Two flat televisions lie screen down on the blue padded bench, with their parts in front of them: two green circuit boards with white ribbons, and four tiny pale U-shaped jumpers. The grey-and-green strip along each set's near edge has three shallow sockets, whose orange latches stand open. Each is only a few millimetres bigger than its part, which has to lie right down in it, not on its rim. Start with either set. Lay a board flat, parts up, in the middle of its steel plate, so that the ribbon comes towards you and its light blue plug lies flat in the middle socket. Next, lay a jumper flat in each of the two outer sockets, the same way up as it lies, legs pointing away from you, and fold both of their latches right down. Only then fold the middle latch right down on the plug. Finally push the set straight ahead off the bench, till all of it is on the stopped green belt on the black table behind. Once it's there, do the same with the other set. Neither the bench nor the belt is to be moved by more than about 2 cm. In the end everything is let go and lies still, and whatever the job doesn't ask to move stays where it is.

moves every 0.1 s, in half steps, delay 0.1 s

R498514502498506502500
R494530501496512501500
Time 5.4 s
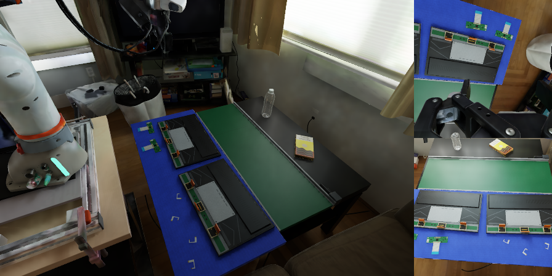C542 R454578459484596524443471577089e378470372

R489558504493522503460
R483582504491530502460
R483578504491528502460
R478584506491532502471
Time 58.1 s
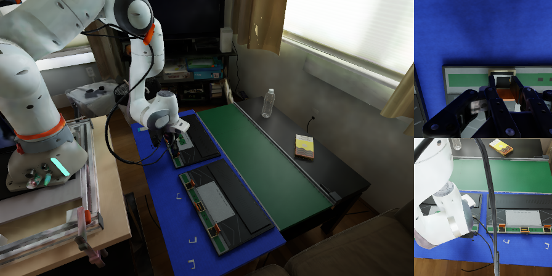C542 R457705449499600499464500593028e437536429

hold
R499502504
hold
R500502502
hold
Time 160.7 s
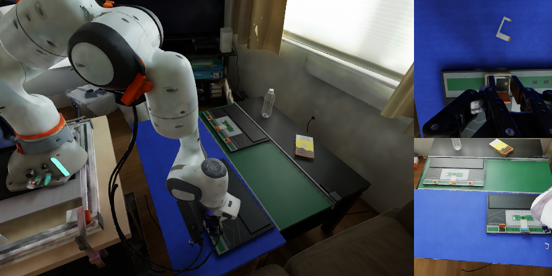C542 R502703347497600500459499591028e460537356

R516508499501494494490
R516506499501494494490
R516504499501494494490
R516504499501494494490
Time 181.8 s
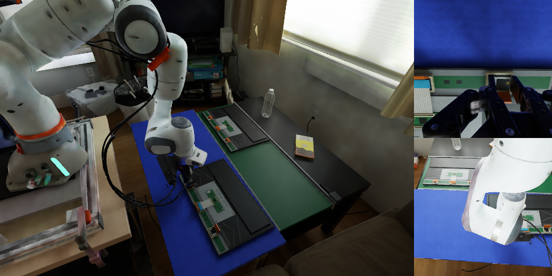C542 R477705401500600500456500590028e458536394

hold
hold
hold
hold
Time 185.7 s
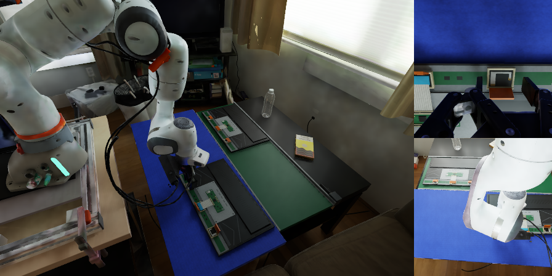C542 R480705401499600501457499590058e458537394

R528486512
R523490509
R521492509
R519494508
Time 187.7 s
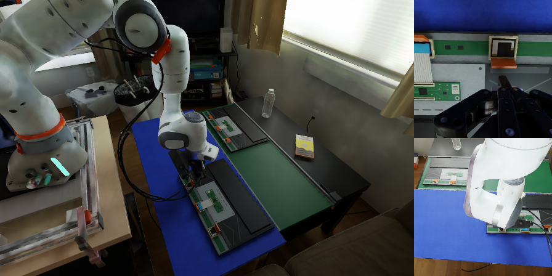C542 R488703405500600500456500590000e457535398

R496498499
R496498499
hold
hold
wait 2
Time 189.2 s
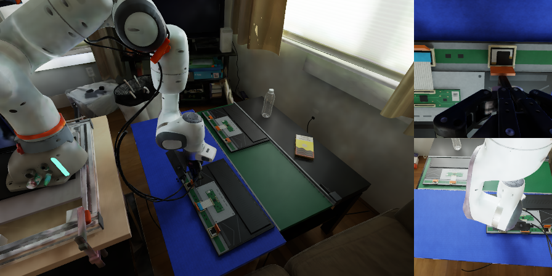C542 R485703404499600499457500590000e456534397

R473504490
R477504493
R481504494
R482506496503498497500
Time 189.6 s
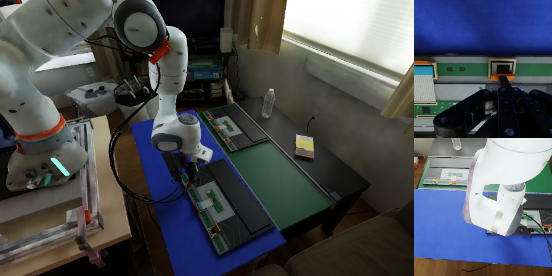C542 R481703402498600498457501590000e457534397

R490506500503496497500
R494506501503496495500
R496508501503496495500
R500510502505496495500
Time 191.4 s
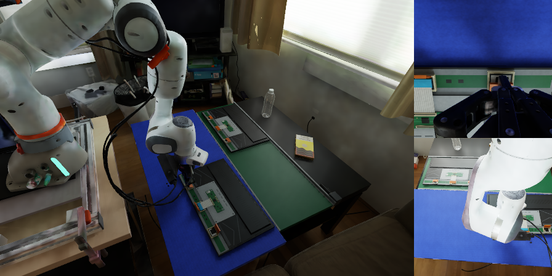C542 R477705400499600499457500590000e458536395

R507510504
R507508504
R507508504
R507508504
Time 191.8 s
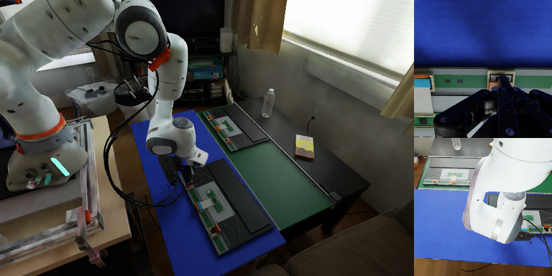C542 R478705401499600500456500590000e458537394

R505492503
R505476503
R511456494
R514438485
R529440461
R536446438
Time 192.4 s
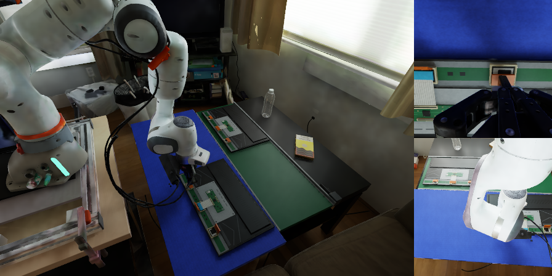C542 R481703400501600500456500590000e458535393

R537458426
R537470416498500508500
R541478415498500508500
R546482420499500506500
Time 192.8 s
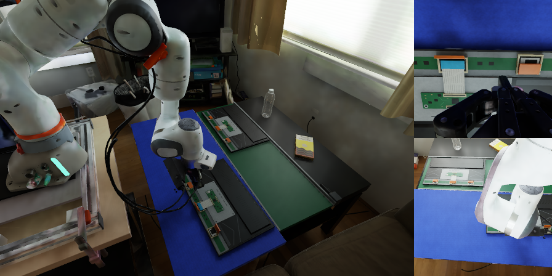C542 R488700391503600501457500590000e459532385

R552484421499498506500
R553486424499498506500
R548490429498498508500
R548492429496500507500
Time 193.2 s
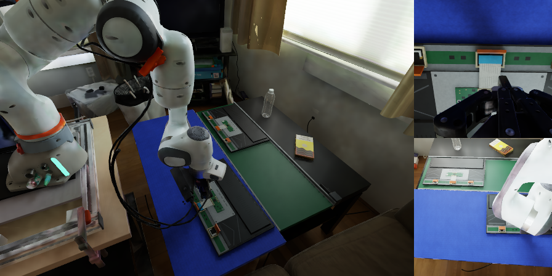C542 R497699379503600501456500590000e460532376

R551494427497500505500
R539496441499500506500
R539502441499498506500
R540504439499498506500
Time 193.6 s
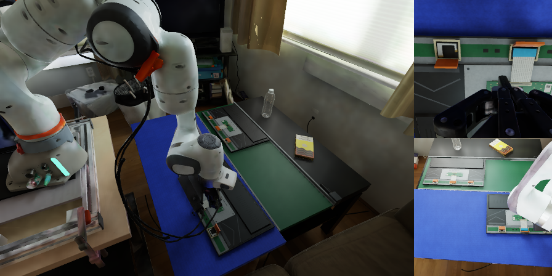C542 R504698368503600501457501590000e460532369

R528504455499498506500
R526508455499500506500
R523510458498500508500
R517508467498500508500
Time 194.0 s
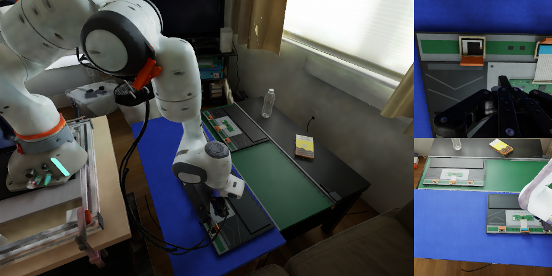C542 R510699361503600501457500590000e460534364

R517508467499498506500
R513508470499498506500
R510508473499498506500
R506504481499500506500
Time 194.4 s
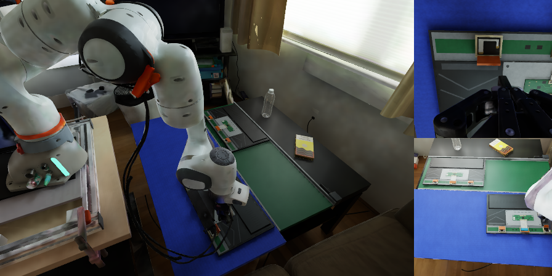C542 R513700356503600501456500590000e460537361

R505504485499500506500
R503502486499500506500
R503502486499498506500
R500502490498498508500
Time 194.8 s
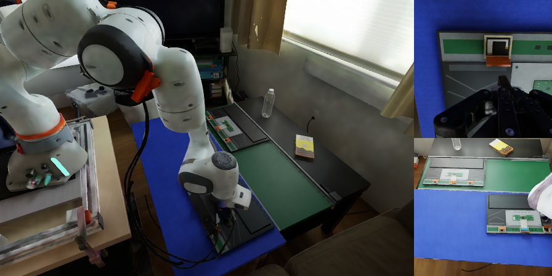C542 R514701353503600501457500590000e461538360

R497502493498498508500
R497500497498500508500
R497500497499500506500
R497500497499500506500
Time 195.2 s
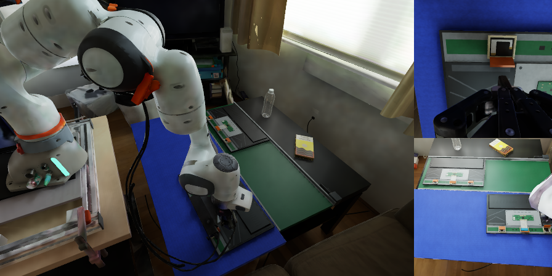C542 R515702352502600501456500590000e461539359

R495498497499500506500
R494498499499500506500
R496498499499500506500
R496498499499500506500
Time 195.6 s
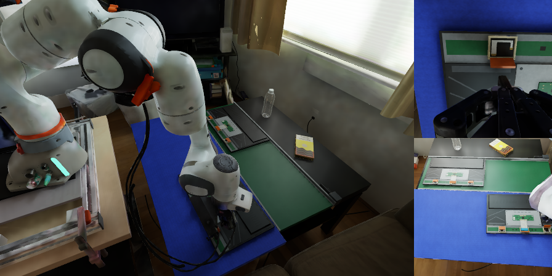C542 R514703352502600501457500590000e461540359

R496500499
hold
R498502500
hold
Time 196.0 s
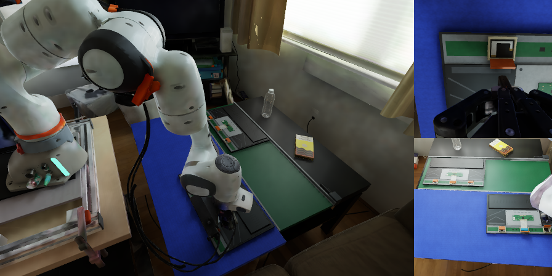C542 R514703352500600501457499590000e461540359

hold
hold
hold
hold
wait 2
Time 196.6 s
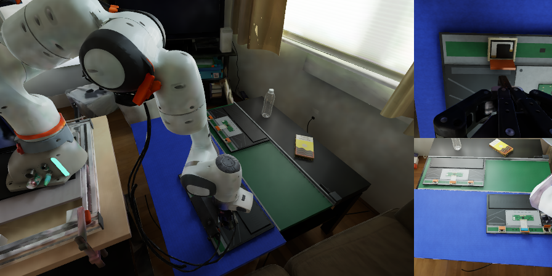C542 R514703352500600501456499590000e461540360

hold
hold
hold
R493500496
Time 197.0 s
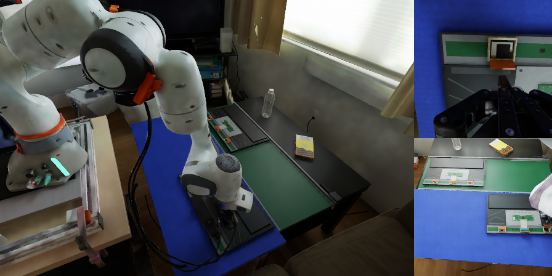C542 R514703352500600500456500590000e461540360

R485500493
R479500491
R473500490
R470498489
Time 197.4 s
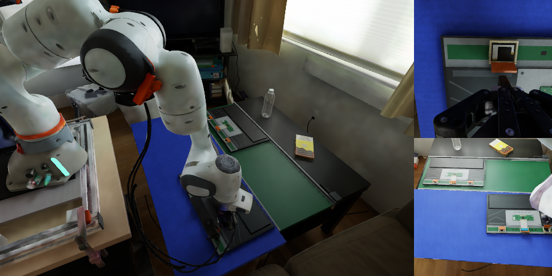C542 R513703351499600500456500590000e461540360

R468498489
R468496489
R468494487
R468494489
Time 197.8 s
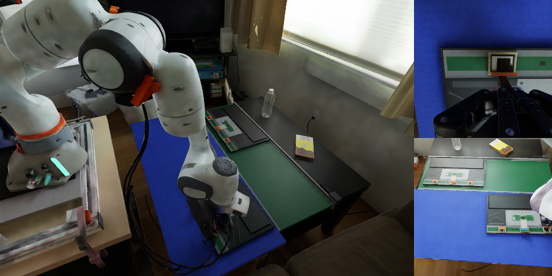C542 R510705349498600500458499591000e461540359

R470494489501496496500
R477492493501494496500
R481492494501494494500
R485492495501494494500
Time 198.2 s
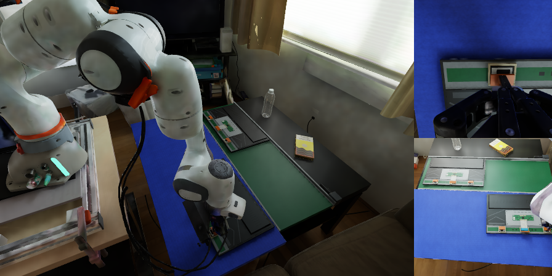C542 R506705348497600500458499591000e461540358

R486492497501494494500
R488494497501494494500
R488496499501494496500
R488500499501494496500
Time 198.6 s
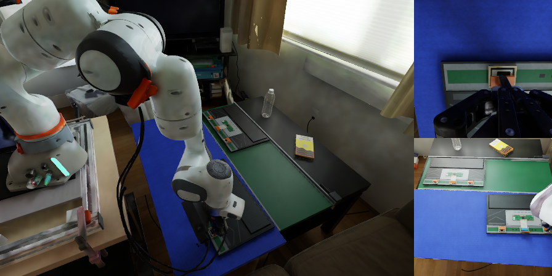C542 R506706348498600499458500591000e460540358

R488502499501494496500
R488504497501494496500
R488504497501494496500
R488506497501494496500
R488506499501494496500
R490506500501494496500
R488506497501494496500
R488506497501494496500
R488506497501494496500
R490506500501494496500
R490506498
R490506498
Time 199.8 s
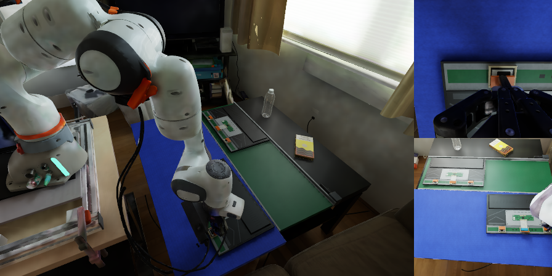C542 R506706348498600499457500590000e460540358

R490506498
R490490498
R490474498
R480456506
R470436514
R452438533
R434446551
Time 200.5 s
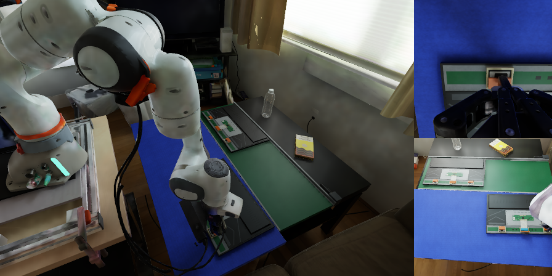C542 R504704348499600499457500590000e460538358

R432458559
R426470568
R427476570
R445476554
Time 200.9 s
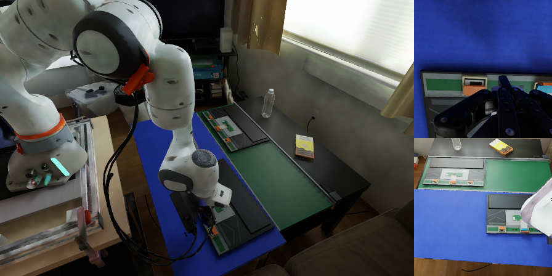C542 R495701355498600499454500589000e460534361

R452482551501504496500
R463484547501506496500
R470486543501506496500
R477490542501506496500
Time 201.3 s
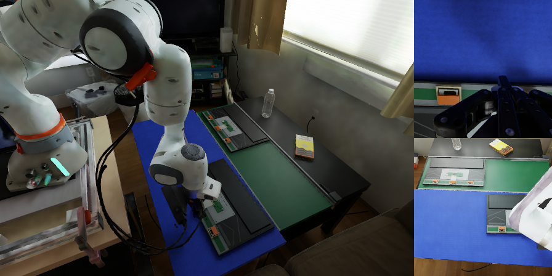C542 R487702362498600499454500589000e460533365

R482494537501506496500
R485496533501504496500
R490498527501504496500
R493498523501504496500
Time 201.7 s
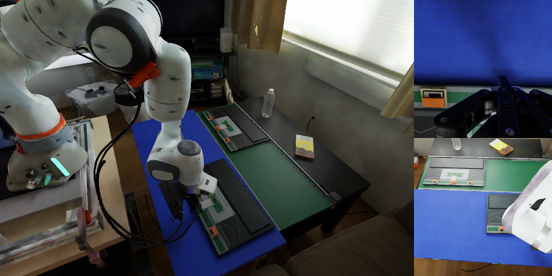C542 R484703366498600499454500589000e460534368

R493500521501506496500
R495500523501506496500
R496498520501506496500
R499498516501504496500
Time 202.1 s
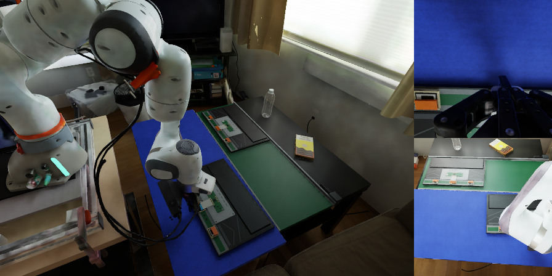C542 R483704368498600499454500589000e461535369

R501496513501504496500
R502496509501506496500
R504496509501506494500
R504496509501506494500
R504496509501504496500
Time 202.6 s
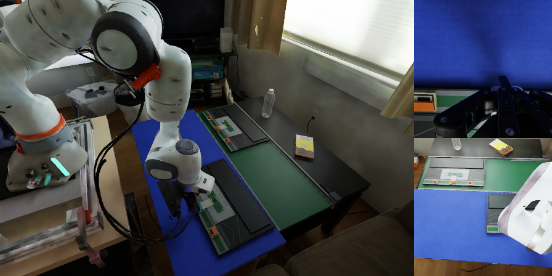C542 R482704369498600499454500589000e461535370

R504496509501504496500
R504498509
R503498507
R500500502
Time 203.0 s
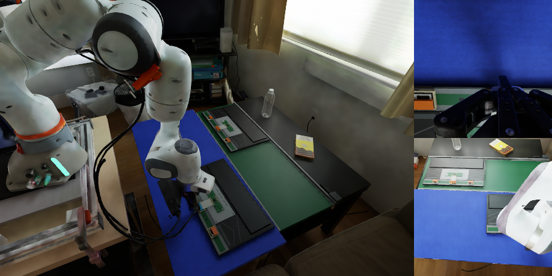C542 R483704370499600500456500590000e461536370

R498502500
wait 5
R507500504
R513498507
R520498511
R526498512
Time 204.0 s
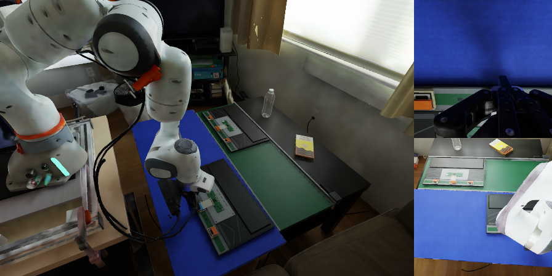C542 R483705370500600500456500590000e461536370

R530498513
R530498513
R528498514
R528500514
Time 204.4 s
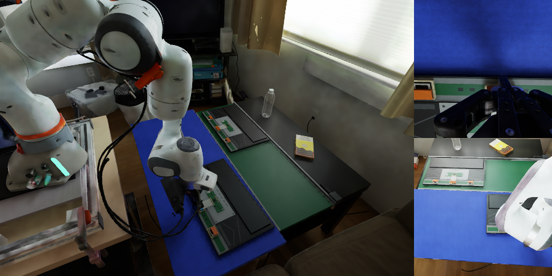C542 R487704372502600500456501590000e461536372

R526502514
R524502511
R517502508
R515504505
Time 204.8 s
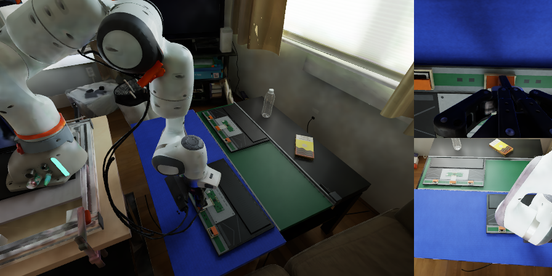C542 R491704374502600500455501589000e461536373

R511506504
R510508502
R506510501
R502512500
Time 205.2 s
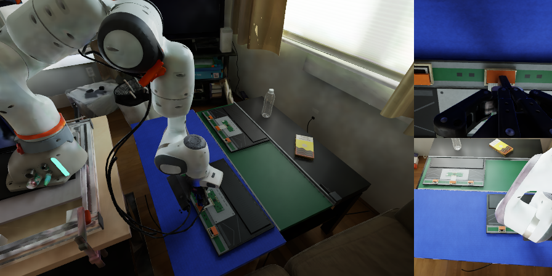C542 R492704375502600500455501590000e461536374

R500514498
R500514498
R500514498
R502512498
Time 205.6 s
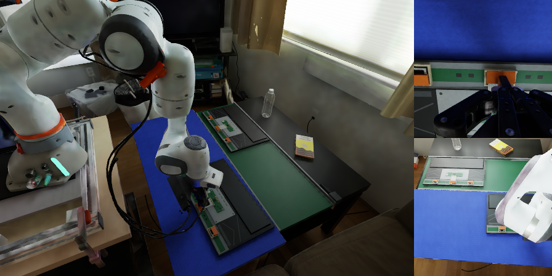C542 R492705375502600500455501590000e461537374

R502510498
R502508498
R502508498
R502508498
R502508498
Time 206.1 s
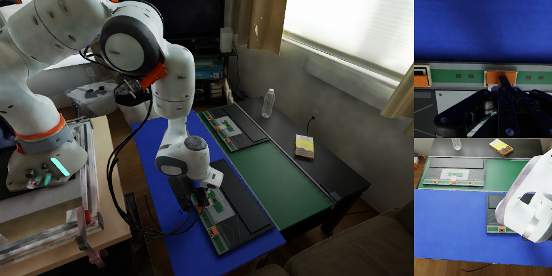C542 R492705375502600500456501590000e461537374

R502508498
R502508498
R502492498
R502476498
R491456494496500509534
R480438488492500517534
R458442477491500521531
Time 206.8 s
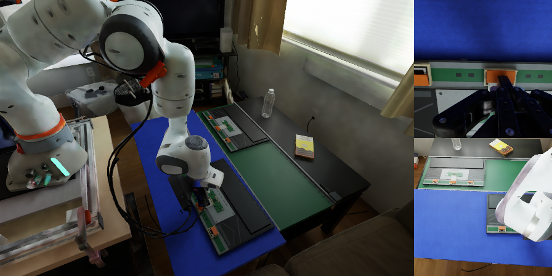C542 R492704375500600500456500590008e461536375

R437450470489500522520
R433476469489502522511
R437500470489502522500
R457504480492502517500
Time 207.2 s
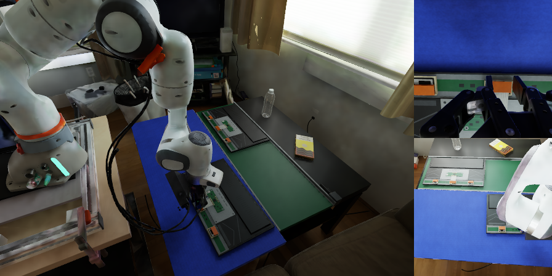C542 R488701372493600496456500590034e460531378

R474514486494500511500
R486522491494500509500
R492522490496500507500
R498524491497500505500
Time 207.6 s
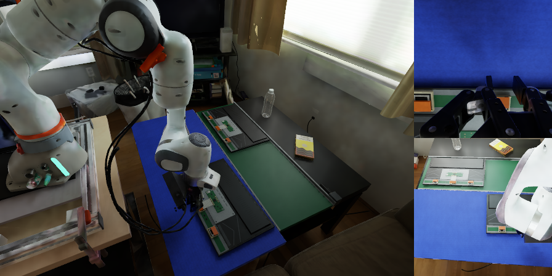C542 R482703371486599494456500590034e460533380

R502524492
R502520490
R502514492
R504510493
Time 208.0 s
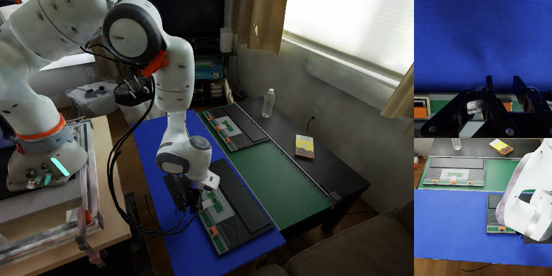C542 R482706370486599493456500590034e460535381

R504506493
R504504493
R502504492
R502504492
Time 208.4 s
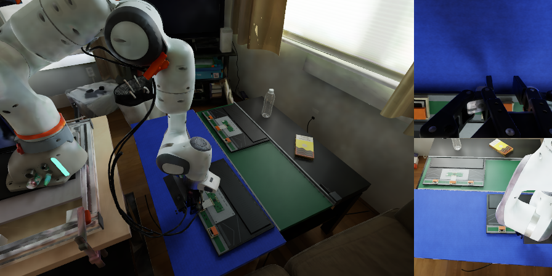C542 R482707370486599493456500590034e461537381

R499504494
R501504496
R498504498
R498504498
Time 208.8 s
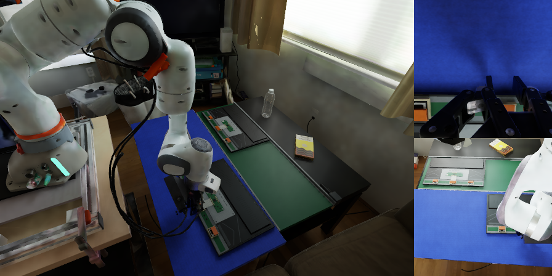C542 R482707370485599493456500590034e461537381

hold
R500502498
R500502498
R500502498
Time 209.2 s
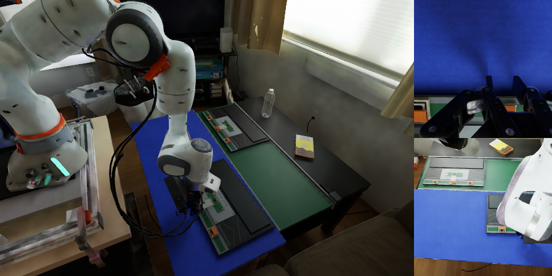C542 R482708370485599493456500590034e461538381

R498504498
R498504498
R500504500
R500504500
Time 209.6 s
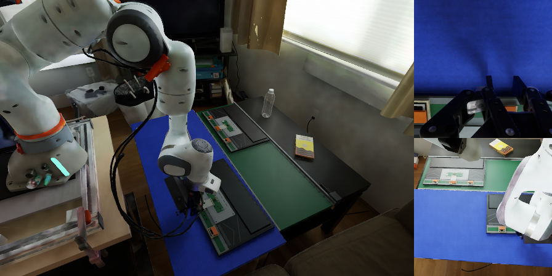C542 R482708370485599492456500590034e461538381

hold
R500504500
R500504500
R500504500
hold
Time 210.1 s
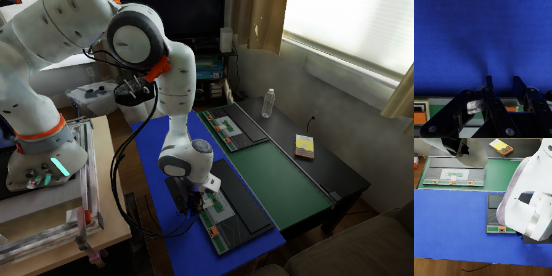C542 R482709370485599492456500590034e461539381

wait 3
R502500500
R506500501
R509500504
R511500504
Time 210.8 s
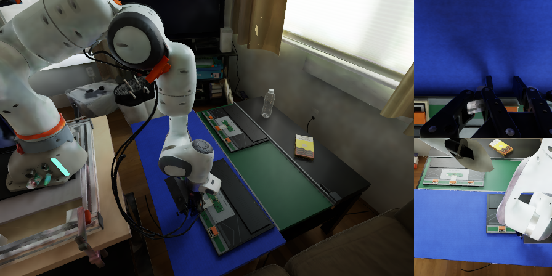C542 R483709370484598492456500590034e461539381

R513502505
R511502504
R511502504500500498500
R513502505
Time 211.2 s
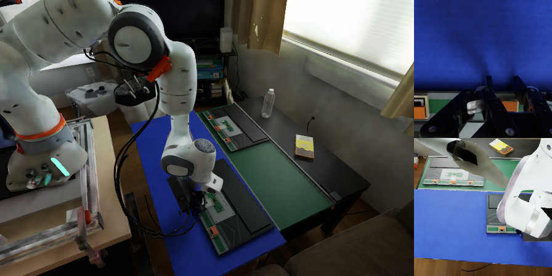C542 R484709370484598492456500590034e461539382

R515502507501500496500
R519502508
R526502512503498495500
R533502515504498493500
R541502519504498491500
R548502523504498491500
R556502526504498489500
R563502530505498487500
R568502533505498487500
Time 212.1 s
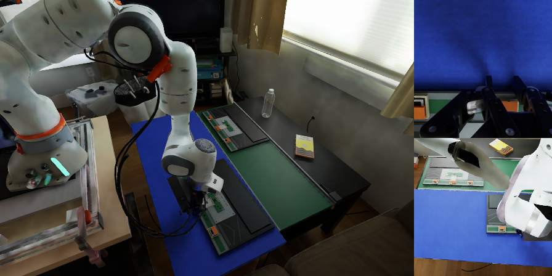C542 R485709371484598492456500590034e461539382

R570502536507498485500
R572504538507498485500
R572504538507498485500
R572504538507498485500
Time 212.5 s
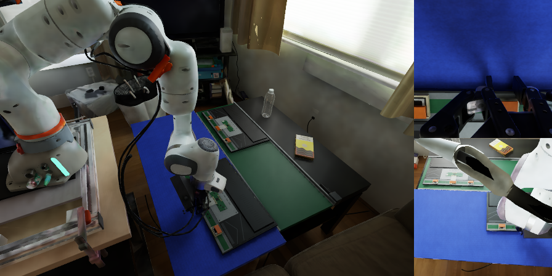C542 R488709372486599493456500590034e461540382

R569504540507498485500
R569504540507498485500
R569502540507498485500
R569502540508498483500
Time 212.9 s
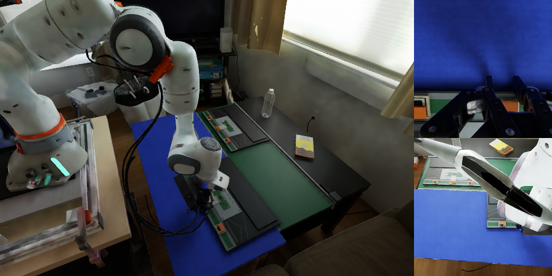C542 R492709373487599494455500589034e461540382

R569502540508498483500
R569502542508498483500
R569502542508498483500
R571502542508498483500
